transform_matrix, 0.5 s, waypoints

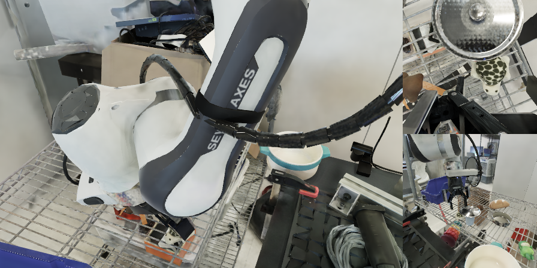R 508 84 56, -11 -34 -93, -95 31 0, 76. Camera 286 401 564, 36 -71 -61, -89 -45 0
matrix: -0.292 -0.951 -0.106 0.508 -0.888 0.310 -0.339 0.084 0.355 -0.004 -0.935 0.056; gripper: 0.076

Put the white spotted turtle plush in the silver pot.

matrix: -0.288 -0.951 -0.114 0.504 -0.888 0.309 -0.341 0.069 0.359 0.003 -0.933 0.014
